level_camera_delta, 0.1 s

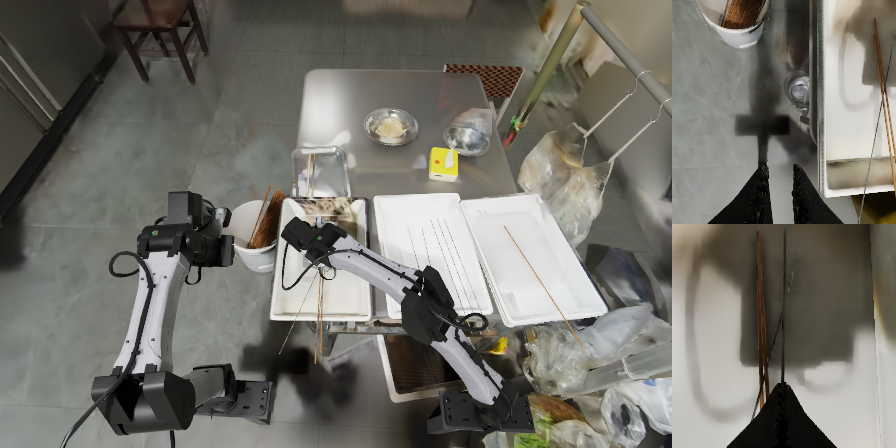R -27 880 463, 6 90 42, 100 -2 -8, 2. L -255 736 399, 16 90 40, 99 -15 -7, 18. Camera 951, 0 84 55, 100 0 0

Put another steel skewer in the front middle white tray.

R507468504506501500498 L500500500500500500499
